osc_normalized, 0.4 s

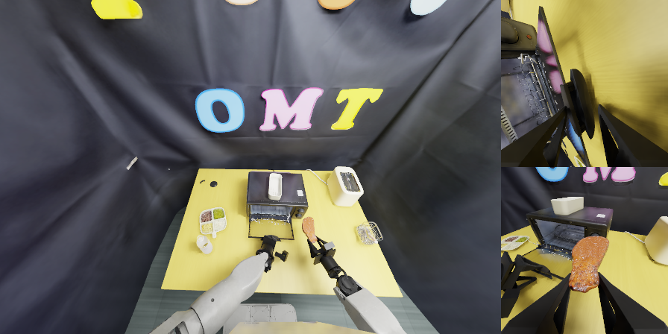R 411 -243 171, 92 29 -27, 31 -95 0, 41. L 445 -47 44, 64 -26 -72, -67 28 -69, 49. Base. Camera 161 59 995, 66 0 -75, 0 -100 0

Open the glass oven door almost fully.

[0.000, 0.000, 0.000, 0.000, 0.000, 0.000, 1.00, -0.137, 0.012, 0.173, -0.012, 0.040, 0.001, -0.28, 0.000, 0.000, 0.000]
